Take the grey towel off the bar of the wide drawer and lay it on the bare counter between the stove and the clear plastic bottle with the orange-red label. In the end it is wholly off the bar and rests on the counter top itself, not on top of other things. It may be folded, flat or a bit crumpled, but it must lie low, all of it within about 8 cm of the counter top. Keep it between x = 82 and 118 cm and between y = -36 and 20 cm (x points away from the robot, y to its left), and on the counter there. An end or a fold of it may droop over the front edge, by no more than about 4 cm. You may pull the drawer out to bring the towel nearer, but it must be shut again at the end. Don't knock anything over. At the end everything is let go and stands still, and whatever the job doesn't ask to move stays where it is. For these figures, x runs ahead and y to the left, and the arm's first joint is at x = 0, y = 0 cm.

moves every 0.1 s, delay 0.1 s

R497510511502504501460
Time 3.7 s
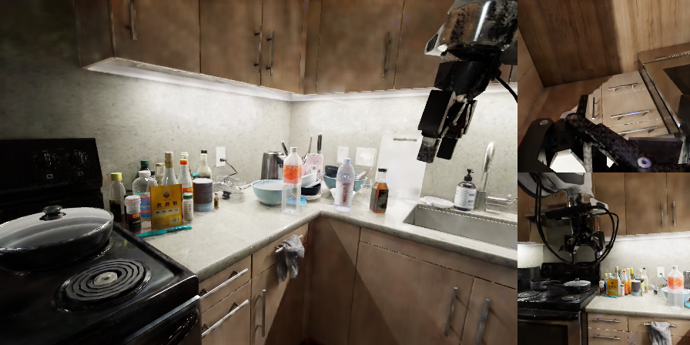C511 R572515353490599511421499438087e640447243

R493520522504508502460
R490529532505511503460
R493526528504509502460
R493527531504510502462
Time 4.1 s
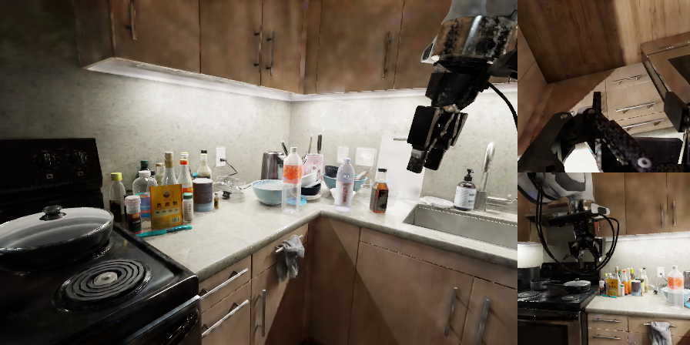C511 R569521359489598516417499444055e638446245

R492527534505512502472
R491529538506513503481
R493523530504510502491
R493525531504510502500
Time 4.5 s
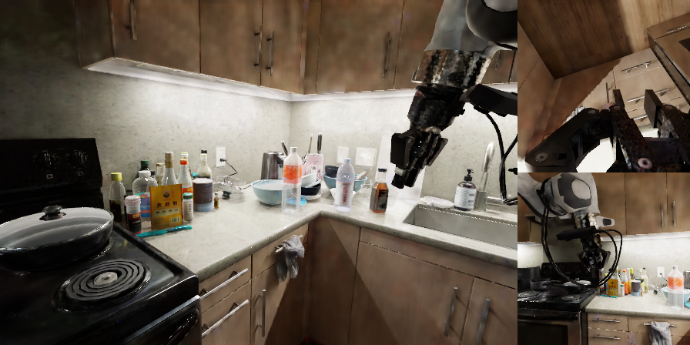C511 R567529368487597521412498453027e633444251

R492526533505511503500
R490529537506513504500
R493524529505510503500
R492526530505510503500
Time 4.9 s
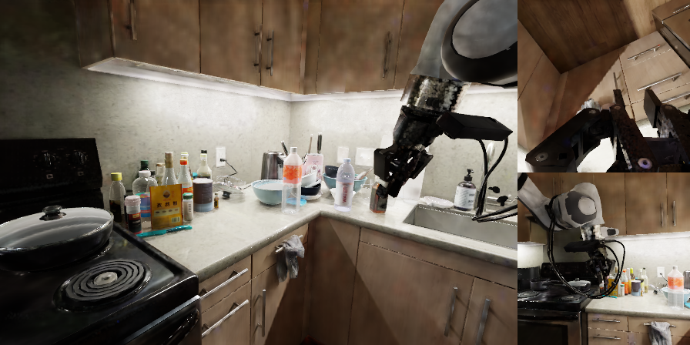C511 R564536376486595527407497462027e628443257

R491527533505511504500
R490530537506512505500
R492524530504509504500
R492526531504509505500
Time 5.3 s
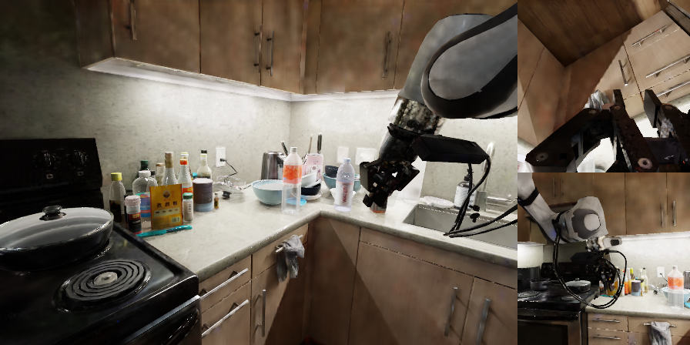C511 R562544384484593532404494472027e623442265

R490526534504510506500
R488528539505512507500
R490523532503510506500
R489525534503510507500
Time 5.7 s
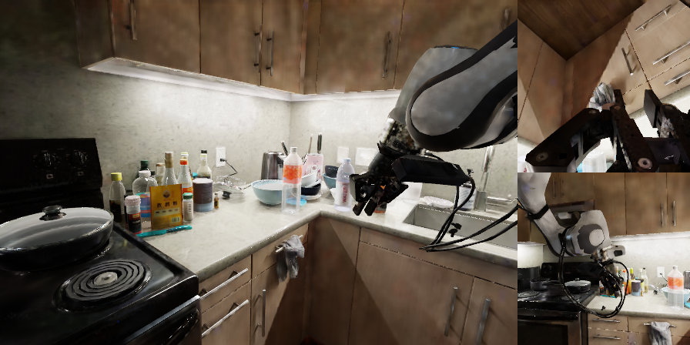C511 R560551392483591538403490480027e617443274

R487525537503510508500
R486528542504511509500
R489523535503509507500
R488525537503509507500
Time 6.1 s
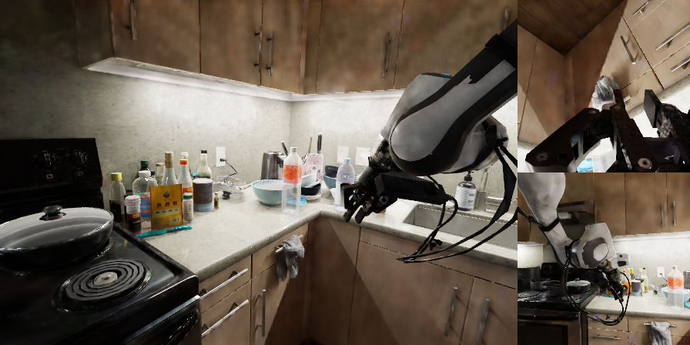C511 R558559400480588542402483489027e612445283

R486526539503510509500
R485528543504511510500
R488523535503507507500
R489526537503507507500
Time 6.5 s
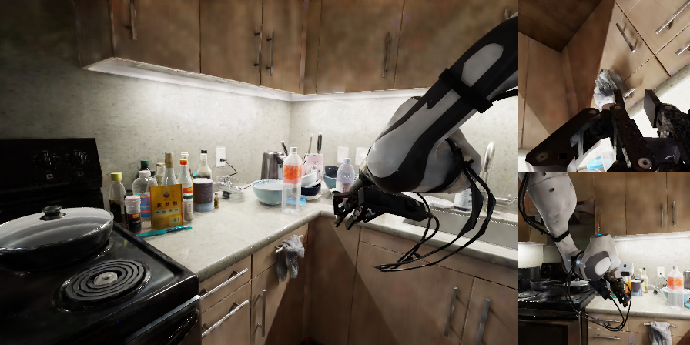C511 R555566408477585547403475498027e606449294

R488527540503507509500
R487529544504508511500
R490523537503506509500
R490525539502507509500
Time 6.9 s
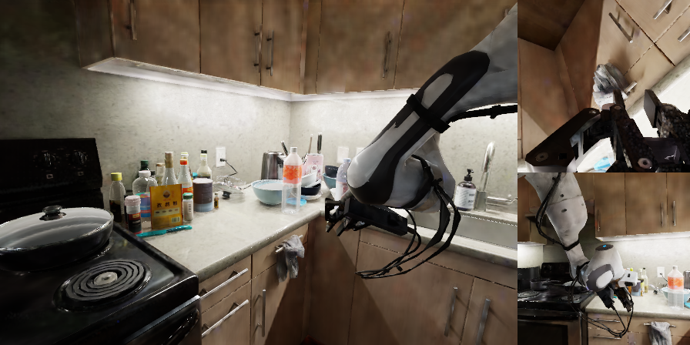C511 R552574416473582550406467505027e604455305

R488526541502507510500
R485528544503508512500
R488523536503506510500
R488526538502507511500
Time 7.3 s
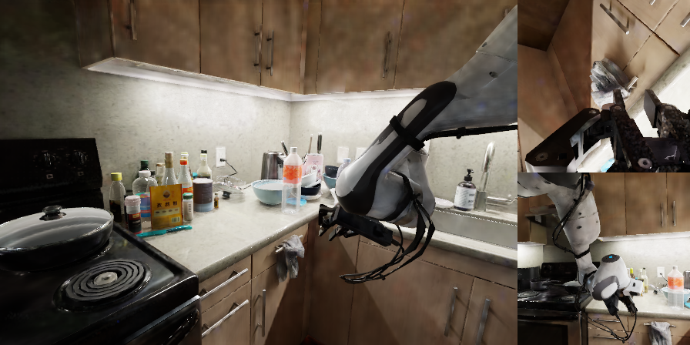C511 R549581425470579553410458510027e606463317

R488527540501508513500
R485528544502509515500
R488521538502507512500
R488524539501507512500
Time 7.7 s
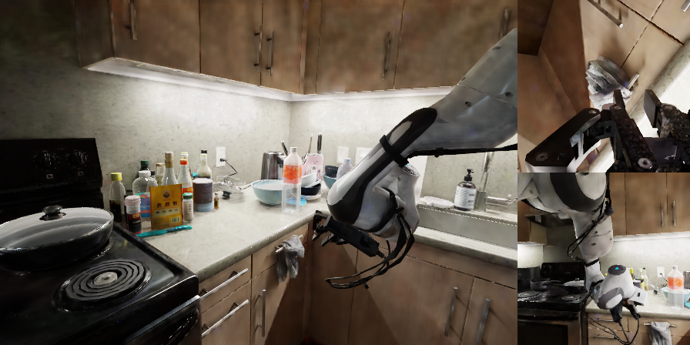C511 R547589433465576555416449517027e609473327

R486525541501507513500
R483527544501507515500
R486521537502506513500
R486523539501506513500
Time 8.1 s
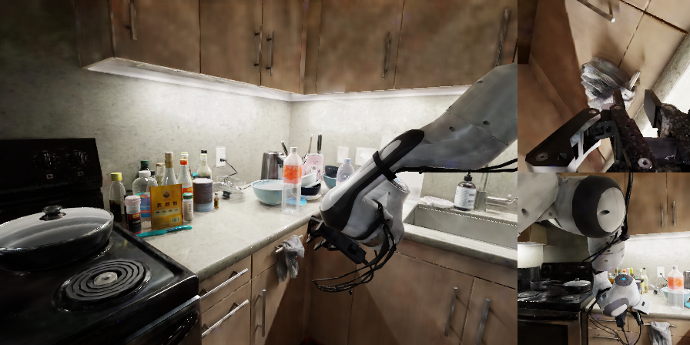C511 R544596441460573556423441522027e612484336

R483524541501507514500
R479526544501508516500
R483520536501506513500
R481522537501506513500
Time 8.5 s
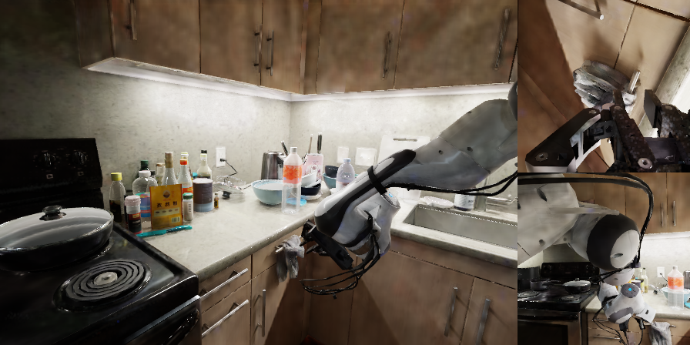C511 R540602448456569557430433527027e614496341

R480523539500507514500
R476522540500507515500
R480519535500505513500
R482519532500505512500
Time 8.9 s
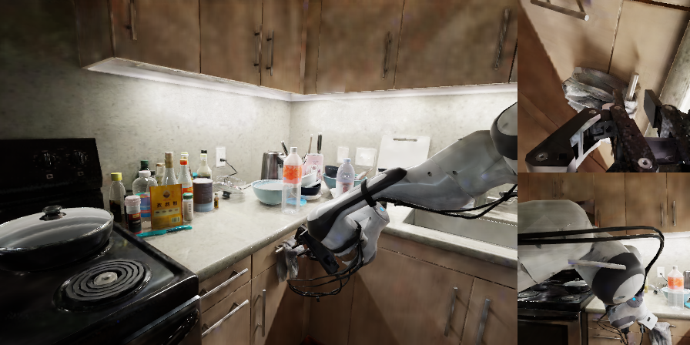C511 R534609457451564559442425532027e614511345

R484517529499504510500
R484514527499504509500
R485511524499503508500
R486508521500502507500
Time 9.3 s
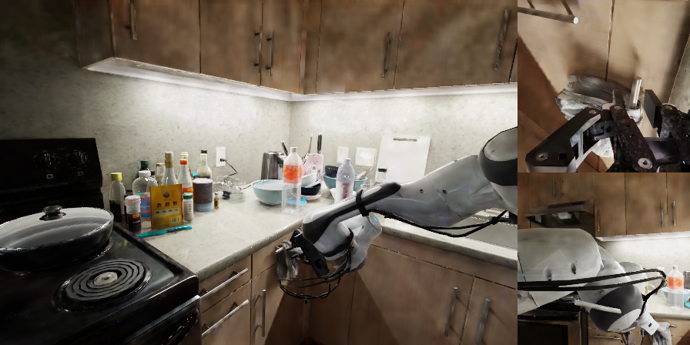C511 R531614461448561560448422535027e613521346

R487507518500502506500
R490506517500502505500
R491506516500502504500
R491505515500501504500
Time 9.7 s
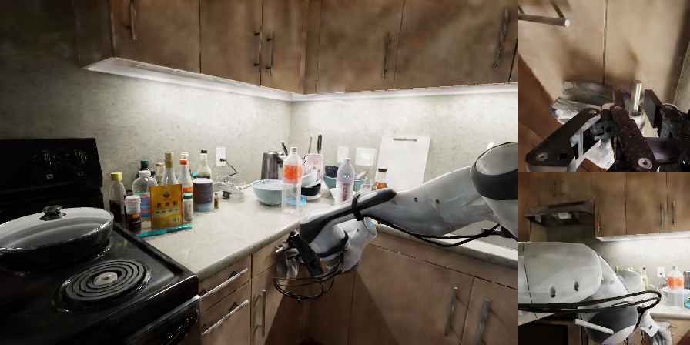C511 R528617465446559560453420537027e610528346

R490505514501501504500
R492503511501501504500
R495502509
R496501507
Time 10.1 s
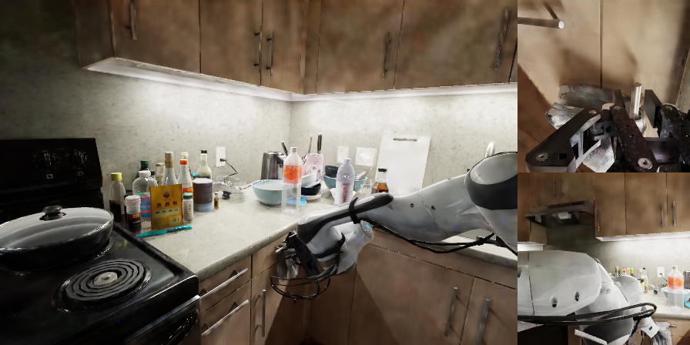C511 R527618467445557561456418538027e609532345

R497500507
R497498506
R496498505
R497499504
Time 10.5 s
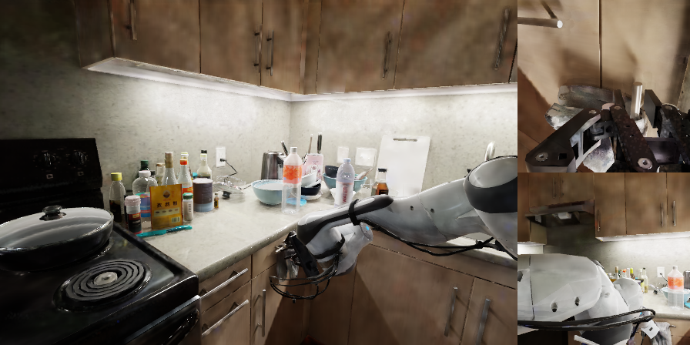C511 R526618468445557561457418537027e608533345

R498500503
R499501502
hold
hold
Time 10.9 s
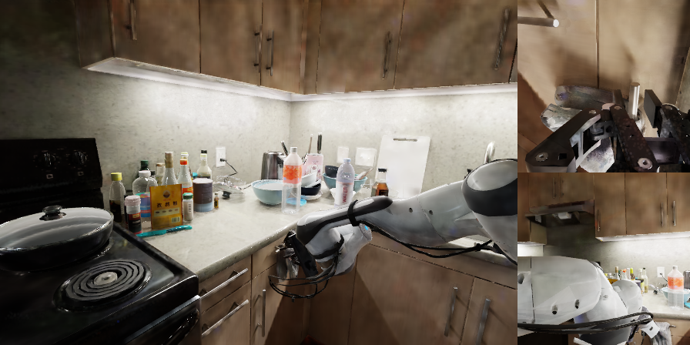C511 R526618469445556561457418537027e607534345

hold
hold
hold
R495501504
R491503509
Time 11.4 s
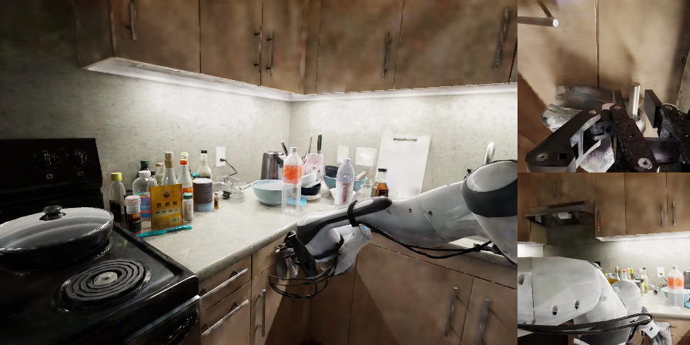C511 R526618469444556561457418537027e606535344

R490504511
R490506513
R492506512
R494505512
